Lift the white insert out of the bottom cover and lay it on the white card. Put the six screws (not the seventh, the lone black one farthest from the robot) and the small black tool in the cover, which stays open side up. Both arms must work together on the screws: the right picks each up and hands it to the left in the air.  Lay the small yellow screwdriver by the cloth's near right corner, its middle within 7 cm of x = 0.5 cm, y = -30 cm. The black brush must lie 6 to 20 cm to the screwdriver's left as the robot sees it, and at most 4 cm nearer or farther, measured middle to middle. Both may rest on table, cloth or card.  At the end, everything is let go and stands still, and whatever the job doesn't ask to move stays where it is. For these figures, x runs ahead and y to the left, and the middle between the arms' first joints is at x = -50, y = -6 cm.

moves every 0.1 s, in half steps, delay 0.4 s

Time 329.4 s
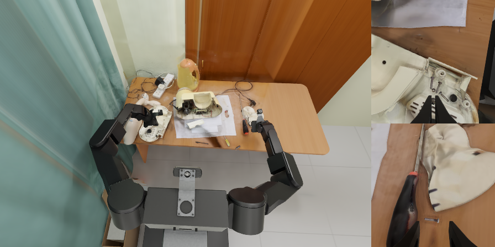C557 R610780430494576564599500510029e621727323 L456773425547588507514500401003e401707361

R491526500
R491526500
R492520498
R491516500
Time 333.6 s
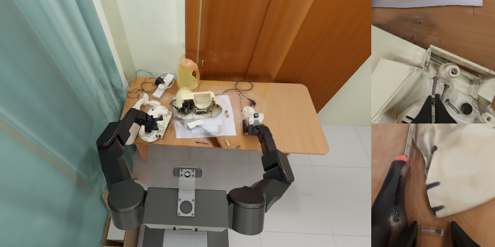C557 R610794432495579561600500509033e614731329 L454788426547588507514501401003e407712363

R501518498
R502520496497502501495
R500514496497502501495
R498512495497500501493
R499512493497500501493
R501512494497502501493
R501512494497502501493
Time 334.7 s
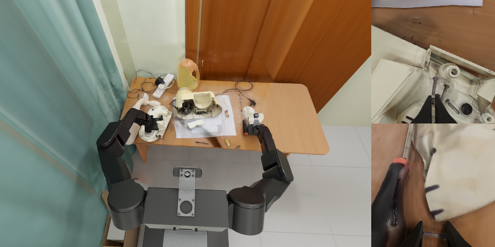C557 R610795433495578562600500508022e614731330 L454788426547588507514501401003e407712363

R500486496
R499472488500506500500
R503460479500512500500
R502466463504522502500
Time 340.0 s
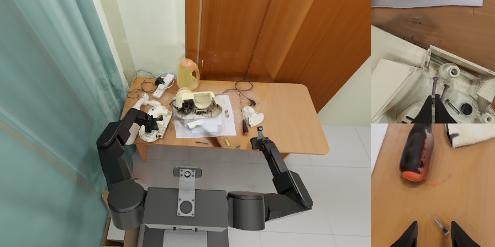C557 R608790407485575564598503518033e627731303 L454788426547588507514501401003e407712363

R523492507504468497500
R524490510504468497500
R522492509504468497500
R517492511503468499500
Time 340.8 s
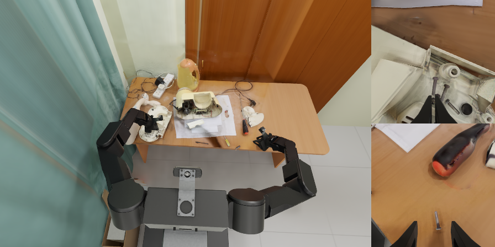C557 R610787405452572550573500568033e628720315 L454788426547588507514501401003e407712363

R498498508
R495500506
R492498507
R492498507
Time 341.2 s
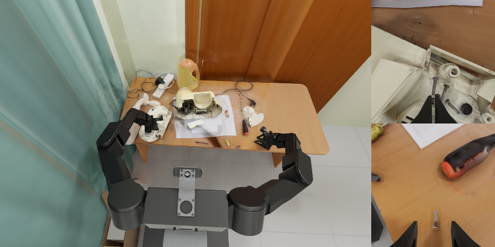C557 R611787406444571542559500580033e626716324 L454788426547588507514501401003e407712363

R494496508
R497494505
R501496503
hold
hold
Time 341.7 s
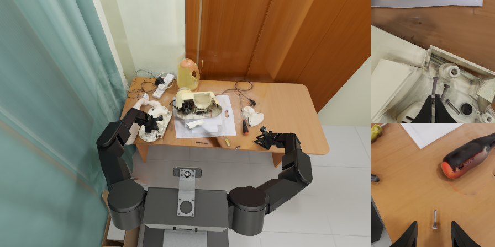C557 R610787406444571541559500581033e625716325 L454788426547588507514501401003e407712363

R500506500500502500495
R500512500500504500495
R496522498499506502494
R493526496
R492534489497504501500
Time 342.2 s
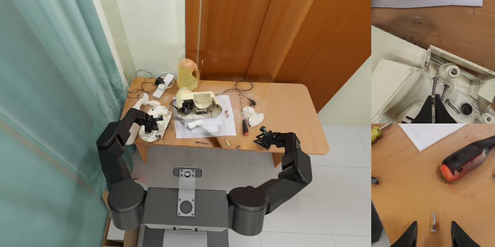C557 R610787407444571542559500581033e625716325 L454788426547588507514501401003e407712363

R497534487497506501500
R496530485
R495524491
R494522495
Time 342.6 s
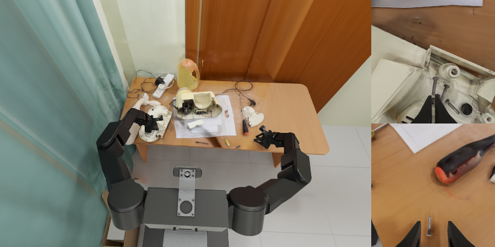C557 R610788408445571544562498579027e625717325 L454788426547588507514501401003e407712363

R497524492
R500518491
R501514489
R500514491
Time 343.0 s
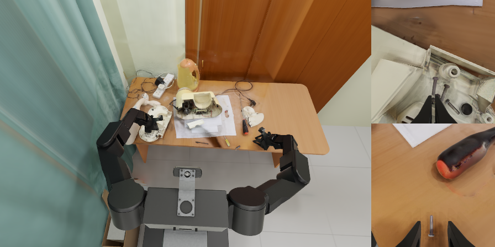C557 R610791408445570545563499578027e624718325 L454788426547588507514501401003e407712363

R500514491
R500514491
R499510493
R499510493
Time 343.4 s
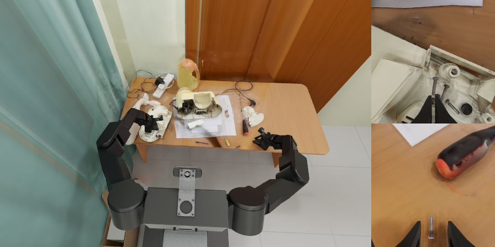C557 R610792408445570546563499577027e624719326 L454788426547588507514501401003e407712363

R498506495
R499504497
hold
hold
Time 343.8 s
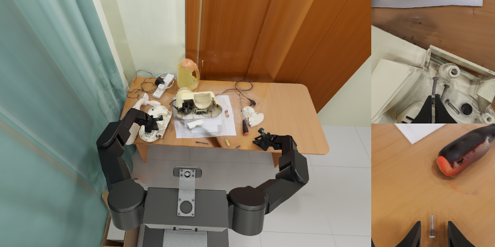C557 R610793407445571545563499577027e624719326 L454788426547588507514501401003e407712363

hold
R503498499
R504498496
R504508497
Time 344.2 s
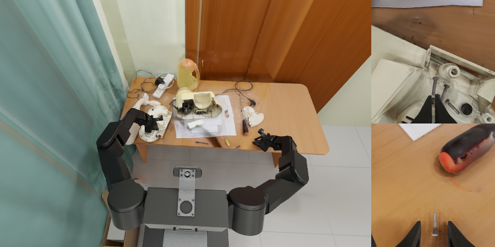C557 R610794407445571545563500577027e623720325 L454788426547588507514501401003e407712363

R504518496
R504516497498502499495 L500500500500500500519
R500510500498500499495 L500500500500500500519
R500508500499500497493 L500500500500500500513
R501510503497502496493
R501508503497502496493
R502506501499502497493
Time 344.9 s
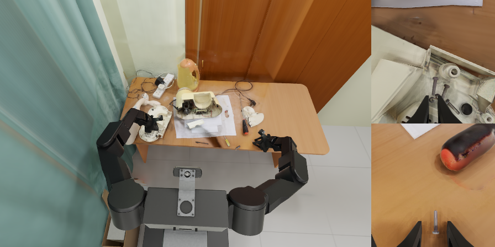C557 R610795406444569545563500578024e623720326 L454788426547588507514501401014e407712363

R501506498499500497494
R501506498499500497495
R501506498499500497495
R501506498499500497495
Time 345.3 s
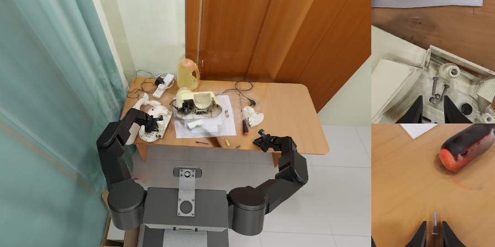C557 R610795406445570545563500577015e623720326 L454788426547588507514501401020e407712363

R501506498498500499495
R501506498500500500495
R501506498498500499495
R501506498498502499506
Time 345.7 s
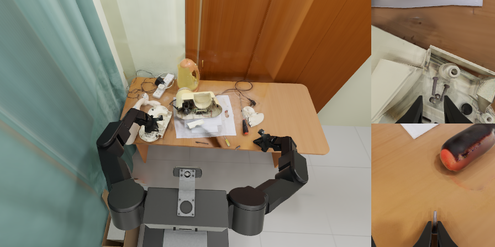C557 R610795406445570545563500577006e623720326 L454788426547588507514501401020e407712363

R501500498 L500486500500500500495
R501494498 L500470500500500500495
R500474496 L499444502501500498493
R504456493 L495420506503502499494
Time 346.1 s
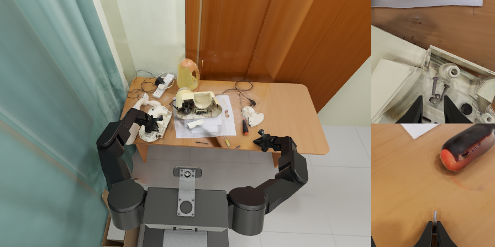C557 R610795406445570545563500578005e623720326 L454788426547588507514501401020e407712363

R492430498504496504500 L491408509504500496494
R483408507508494506500 L498402513507500490495
R454426511511490510500 L511432505507502486523
R436454508511486514500 L518456500505502480527
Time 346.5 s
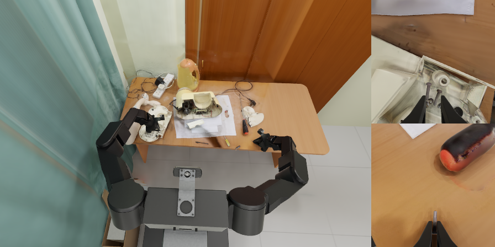C557 R609794406446572544564501577005e624720325 L457785424546589504513498401013e406711363

R429474503508486515500 L517468497503502479518
R425474508509488518500 L513478495503502479500
R414472511511486519500 L514490494503502481500
R417474510511484519500 L513498491502502483500
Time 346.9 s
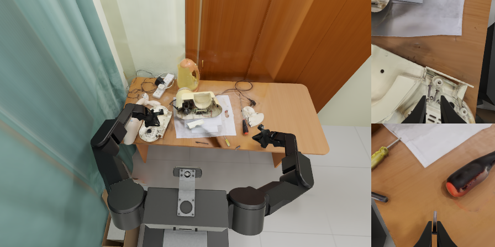C557 R604782407441569543561502579005e626718321 L459772425552585505512498401021e402708362

R419472511511484519500 L517494493503502481500
R423472511509486518500 L519492494503502481500
R423470511509486518500 L521492493502502483500
R422468513511486519500 L526494493500502482500
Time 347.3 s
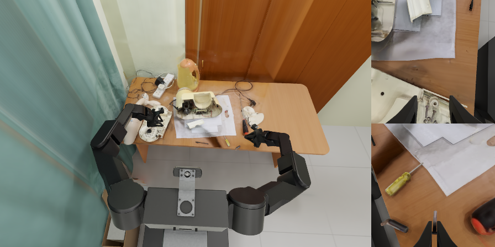C557 R590780408432561541554505584005e625721322 L465768424565576505510498401031e402709361

R420466512511486519500 L532492494501504480500
R422464513511486519500 L534494494503504481500
R424464514511486519500 L529494496501502480500
R424466514509486518500 L525496494501502480500
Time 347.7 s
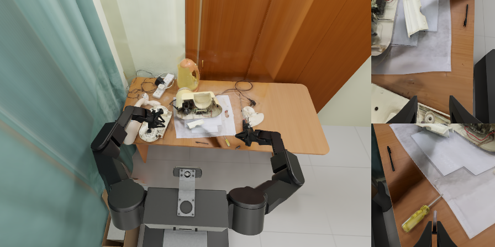C557 R575778409422551536546507589005e621725325 L468767423574567505509498400031e401712360

R427462517512488517500 L524498496501502480500
R428458520512488517500 L527496495501502480500
R429458518511488519500 L526496497501502480500
R429458521511488519500 L524496496501502480500
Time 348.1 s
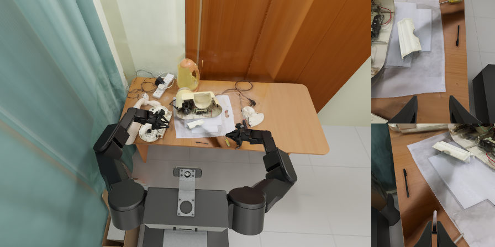C557 R560776409414540530536509593005e616729329 L475766421583556503505498400031e403716360

R429462518512488517500 L526496497500502482500
R432466520510488516500 L526498497500502482500
R431466517509488518500 L526494497501500480500
R429466518507488517500 L527496495501500480500
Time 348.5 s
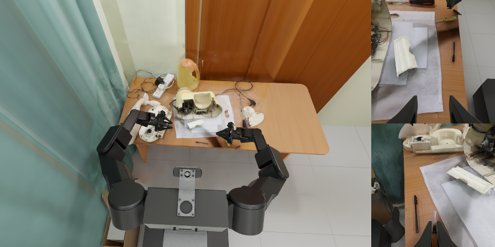C557 R545773410407529523527507596005e609732335 L480765420590543501502498400031e406719360

R430468515508486515500 L526500493500502482500e514502507
R432470516508488515500 L529496496501502480500e519498512
R431468517508488515500 L526504493502506487500
R430472515508488515500 L528496498503504486500
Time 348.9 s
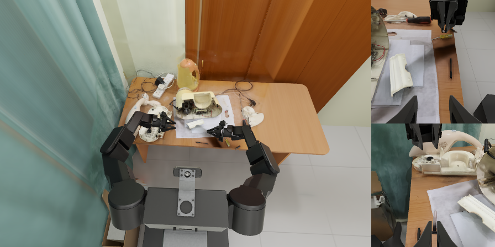C557 R530769412403517517518505598005e601734341 L486764418595530499500498400031e409722360

R431470517506488514500 L528496498501502485500
R462476515505494509500 L538498494501504480500
R491482513 L545502491501504480500
R513486511 L538508492498502490500
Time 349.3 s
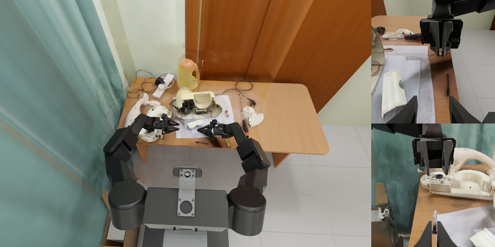C557 R516766412400506508508502600005e592734348 L491764416599516498498499400031e412724361

R515486510e510482507 L529510492499502497500
R515486510e510480507 L521508499
R518490509 L523506498500500500500
R513484511 L520504496
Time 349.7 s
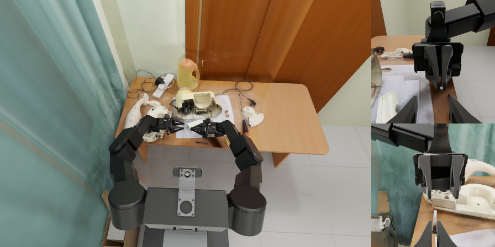C557 R507765413400500503503501600005e585733353 L499761416600501496496500400031e417725363

R504488506 L514502498
R503494504 L513502502
R504496502 L515498501
L518498500
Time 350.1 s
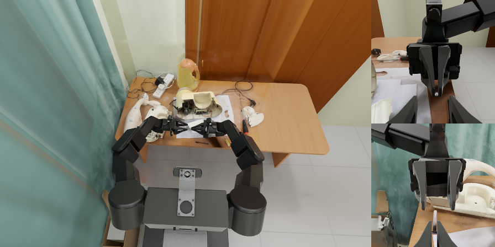C557 R508764414400501504504500600005e586731354 L504762415600501495495501400031e420727363

L516498499
L513498502
L508496502
L503496504
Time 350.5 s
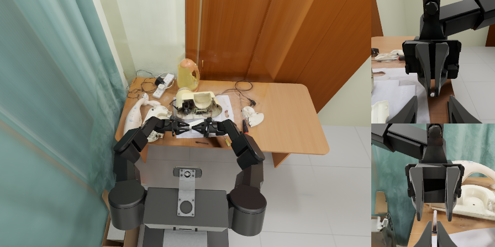C557 R509763414400500504504500600005e586730354 L506763414600502495495501400031e422727364

L498496504
L498498504
L497496505
L498498504
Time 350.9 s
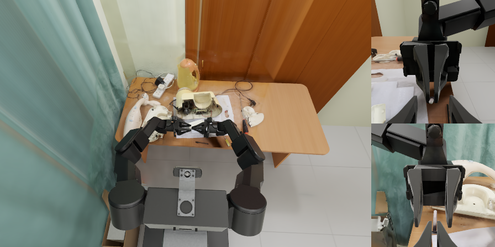C557 R509763414400500504504500600005e586730354 L508763414600501494494500400031e423728364

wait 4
L500498500501500498495
L500498500501500498495
L500502500500500500490
L500502500499500502490
L500502500500500500490
L500498500501500498491
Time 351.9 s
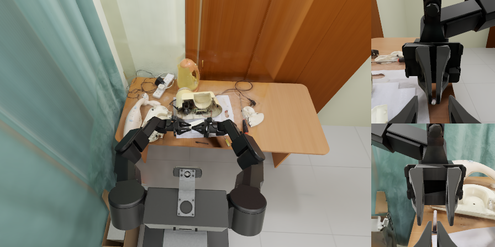C557 R509763414400500504504500600005e586730354 L508763415600500495495501400028e423728364

L501502498500500500493
L501502498499500502495
L501502498500500500495
hold
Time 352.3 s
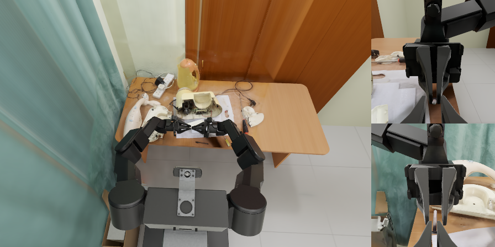C557 R509763414400500504504500600005e586730354 L508763415600500495495500400012e423728364

hold
hold
hold
L500498500500502500505
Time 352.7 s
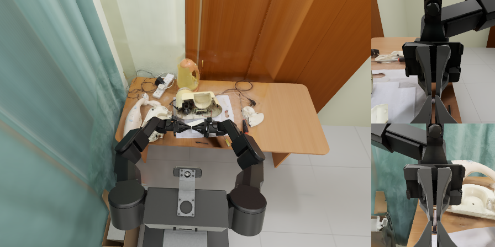C557 R509763415400500505505500600005e586730354 L508763415600500496496500400003e423728364

hold
hold
hold
R500500500501500498525
R500500500501500498525
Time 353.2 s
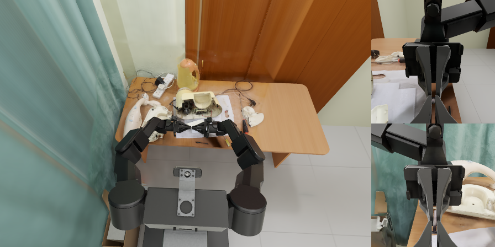C557 R509763415400500504504500600005e586730354 L508763415600500496496500400003e423728364

R500500500500500500516
hold
hold
hold
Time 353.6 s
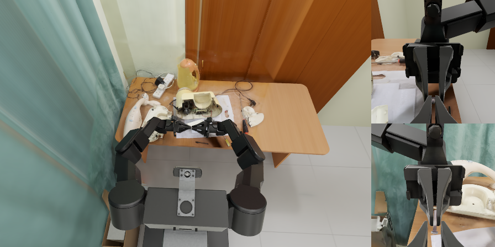C557 R509763415400500504504500600020e586730354 L508763415600499496496500400003e423728364

hold
R521500499 L479502501
R543502499 L457502501
R567512495501496489507 L438504507499496511500
R574514490502494483507 L420508514498492521500
R571510492503494484505 L418498517500492518500
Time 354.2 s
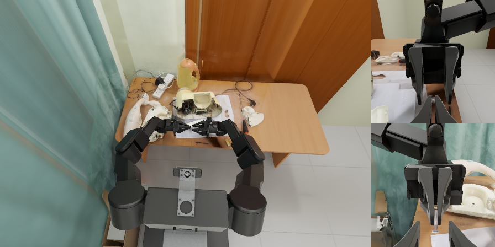C557 R509763414400500504504500600029e587730354 L508763415600499495495500400003e423728364

R569516487503490479500 L439492515502494519500
R566522484503488477500 L458488513503496521500
R561516485504488478500 L462484510503496517500
R564518483504488478500 L458486513502494519500
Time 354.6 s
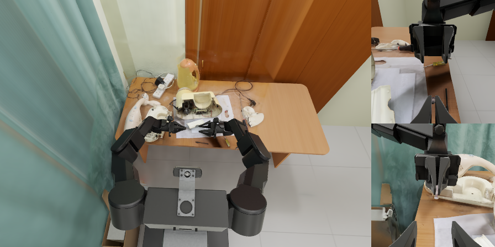C557 R522765413400505502502499600035e592726353 L499766415599509496496498400003e418726363

R565518481505486476500 L454492513502494523500
R557516484504488478500 L459488511502496519500
R559514484504488478500 L459488511502494519500
R563518480503486475500 L457494510502494523500
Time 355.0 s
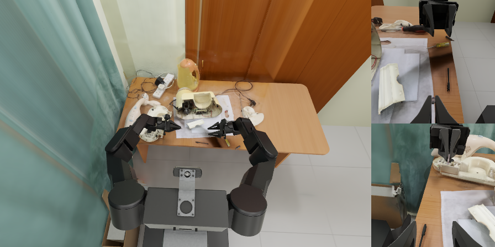C557 R535769410402520495494497600035e597719354 L492767417597526498499497400003e413723362

R560516483502488479500 L459496506503496521500
R562514484503488479500 L459496506501496521500
R565520481505486476500 L460496505500496522500
R563516482504488478500 L461498507500496522500
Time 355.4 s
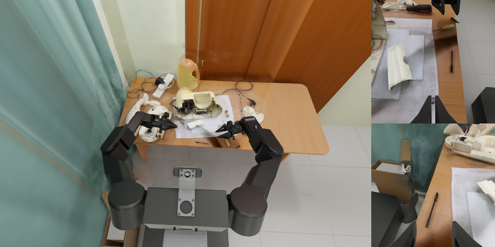C557 R548772407407535487485496599035e601713354 L486768419591542500502496400003e409720361

R564514483503490477500e510466503 L459498506500496522500
R564516483503486477500e506466505 L459498506499496524500
R564516483503486477500 L460498505500496522500
R563522482503490479500 L459498506502496523500
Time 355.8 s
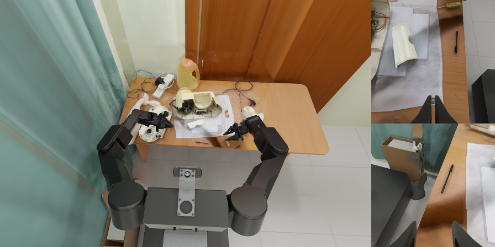C557 R561776403415549481476496597035e604708354 L479768420583556502505497400003e406717361

R568526480503490477500 L455500505501496525500
R560522483501490480500 L461498503501496521500
R536534491501494489500 L457498506500494522500
R517548497501498494500 L454500504498494526500
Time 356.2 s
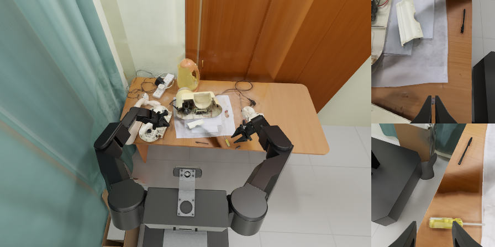C557 R573779400425562476468497595035e605703354 L473770422572570504508497400003e404713361

R511548496e471518519 L460498505499496520500
R495540487495498497500e474514516 L463498502501498512500
R499522488495496493500 L462506501501498507500
R499508497 L457510501499496506500
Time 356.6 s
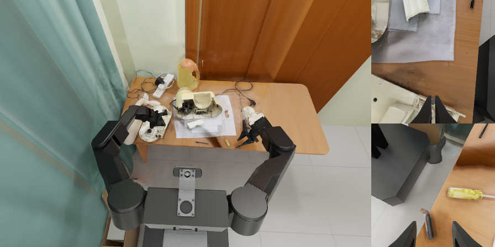C557 R584784398433570475462498593035e606702353 L467771423558581506511499401003e403709362

R496508498 L459508502499496506500
R497508496 L461506503499496506500
R495508497 L461504503500496504500
R494506499 L462504504500494504500
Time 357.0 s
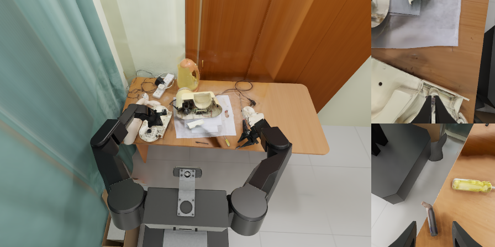C557 R584788398434570474462499593035e604704355 L463771424551586506511500401003e402707362

R496504500 L462506504500494504500
L463506502500496504500
R502502496e495492506 L467504504
Re495492506 L474500503
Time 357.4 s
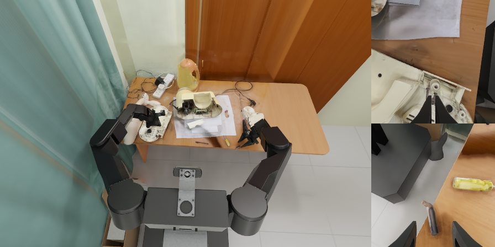C557 R584789398434571473462500593035e603704355 L460773424549587506511500401003e402707362

R504498500 L477498502
R494488513 L479500501
R493490510 L479500501
R496496504 L479500501
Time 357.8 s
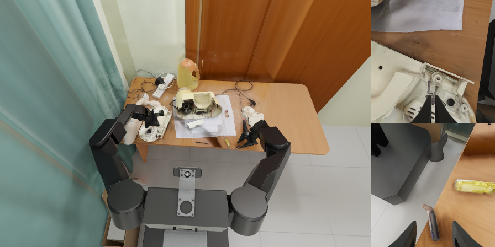C557 R584790396435571472462501592035e602704356 L457774425548588506512500401003e401706362

L482500500
L491500500
hold
hold
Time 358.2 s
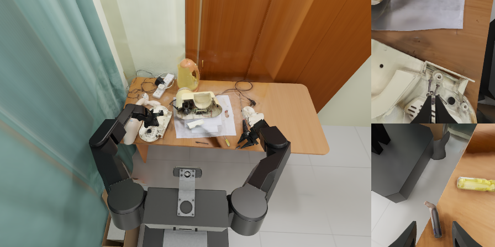C557 R584790397435571472462501592035e602703356 L456773425547588506513500401003e401706362

hold
hold
R497506501500494500495 L501514498
R496512500500488500495 L501526498
